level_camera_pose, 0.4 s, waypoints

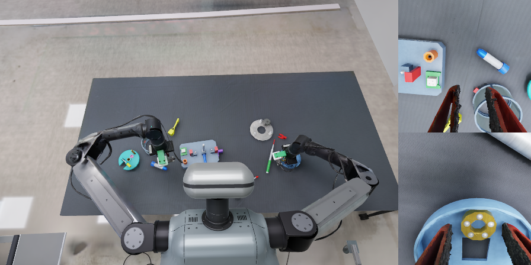R 456 1173 351, 1 100 -1, -13 1 99, 40. L -182 972 313, 3 99 -14, -98 0 -21, 23. Camera 1189, -2 92 40, 100 2 0
R614793338501600499487501599040 L454743328503599486402500479023

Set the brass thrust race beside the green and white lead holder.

R614793338501600499486501599000
